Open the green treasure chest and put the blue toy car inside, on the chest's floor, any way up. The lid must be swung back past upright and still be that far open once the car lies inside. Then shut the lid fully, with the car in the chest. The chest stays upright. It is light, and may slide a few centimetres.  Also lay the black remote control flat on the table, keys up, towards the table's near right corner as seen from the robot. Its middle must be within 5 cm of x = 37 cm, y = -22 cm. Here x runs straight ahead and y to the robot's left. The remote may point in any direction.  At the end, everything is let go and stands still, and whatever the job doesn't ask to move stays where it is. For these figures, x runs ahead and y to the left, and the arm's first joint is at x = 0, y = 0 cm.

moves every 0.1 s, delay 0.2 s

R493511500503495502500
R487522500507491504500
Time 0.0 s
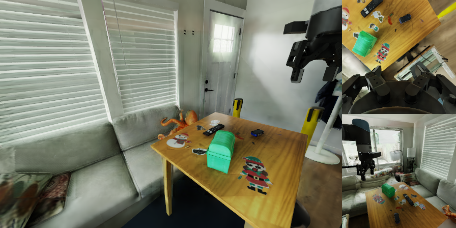C522 R602520336500600496600500502085

R475542500512482507500
R466559499517476510500
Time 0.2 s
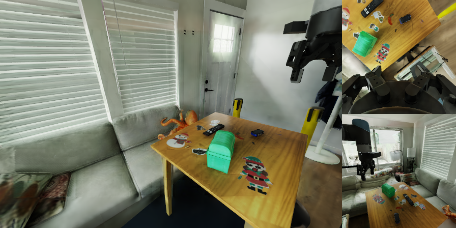C522 R601520337499600497600501504085

R458573499521470512500
R452582498524466514500
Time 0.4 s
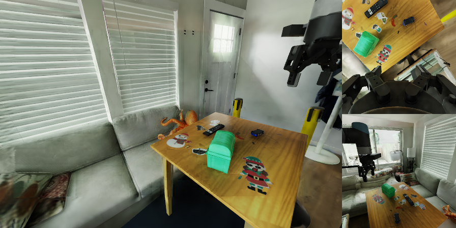C522 R598525337496600502599503511085

R449587497525463515500
R447590495526462515500
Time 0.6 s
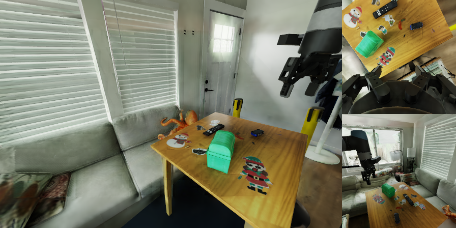C522 R593534338490599511597507524085

R447591494527461515500
R447592493527461515500
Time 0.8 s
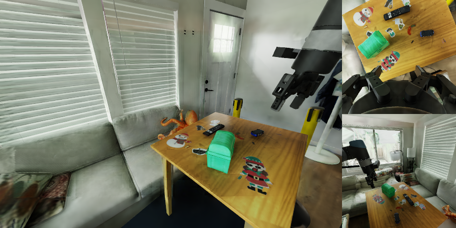C522 R586545338481596520591509540085

R449590492526462515500
R449589491526462515500
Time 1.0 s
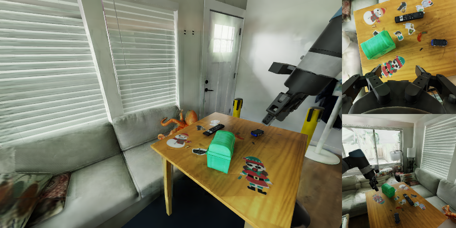C522 R580555339472592527583509554085

R454581491524465514500
R458575490522468512500
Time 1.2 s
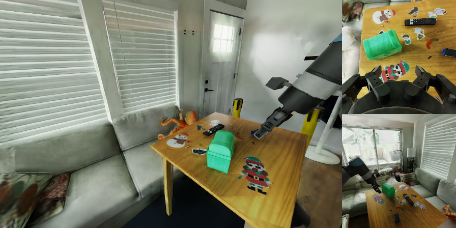C522 R576562339466589530577508563085

R469558490517475510500
R478543490513481507500
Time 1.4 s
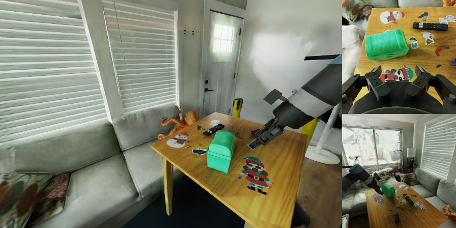C522 R569572339456583533566505575085

R487529490508487504500
R494517492504493502500
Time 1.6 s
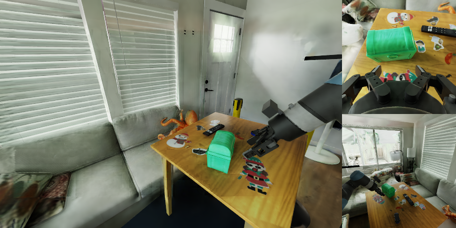C522 R565579339449579535558502581085

R498509494502496501500
R500505495
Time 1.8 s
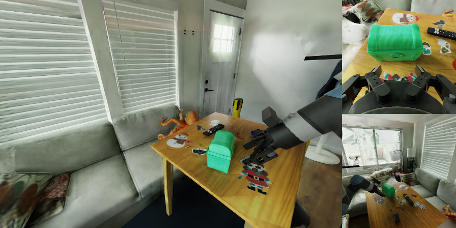C522 R564582338446577535554500584085

R500503496
R501502497
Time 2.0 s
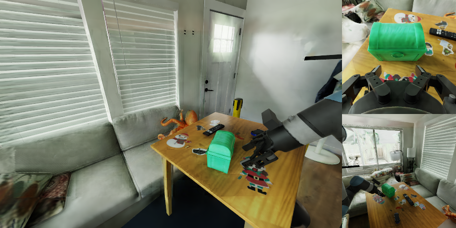C522 R564582338445576535553499585085

R501502498
hold
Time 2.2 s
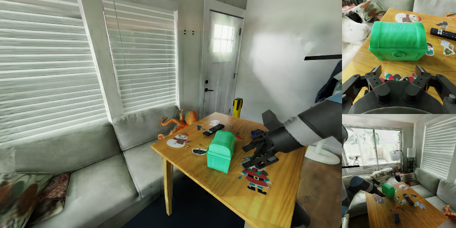C522 R564583337445576535553499585085

hold
hold
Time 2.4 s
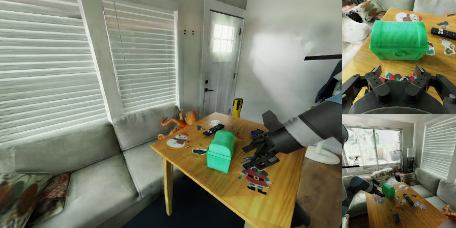C522 R564583337445576534552499585085

hold
hold
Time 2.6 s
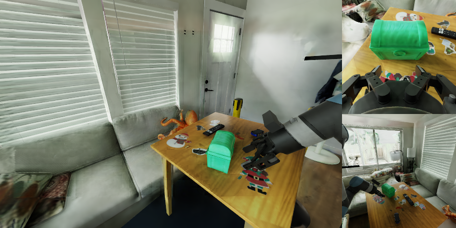C522 R564583336445576534553500585085

R494499505
R487499509
R481499513500501500500
R476499516
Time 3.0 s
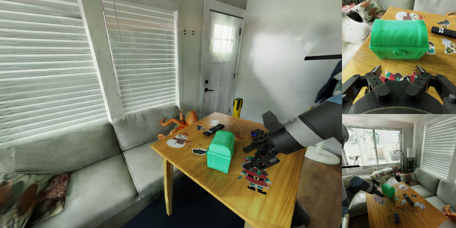C522 R564583337445577534553500585085

R478495514
R481491512
